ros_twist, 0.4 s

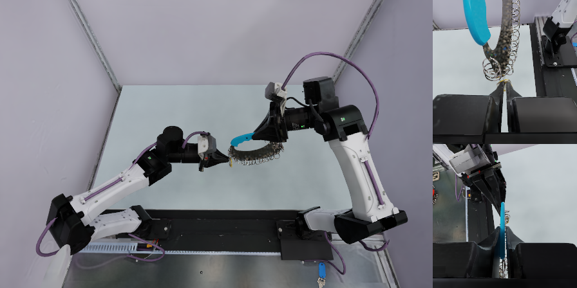R 192 -93 398, 8 93 -36, 98 -15 -16, 7. L 177 -7 279, 9 -98 -16, -99 -7 -11, 3. Camera -184 8 967, 52 2 -86, 1 -100 -1

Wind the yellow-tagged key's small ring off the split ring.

right_twist: {linear: {x: -0.001, y: -0.006, z: -0.006}, angular: {x: 0.08, y: -0.02, z: 0.00}}
right_gripper: {position: 0.000}
left_twist: {linear: {x: 0.006, y: 0.011, z: 0.010}, angular: {x: -0.11, y: 0.16, z: -0.23}}
left_gripper: {position: 0.000}
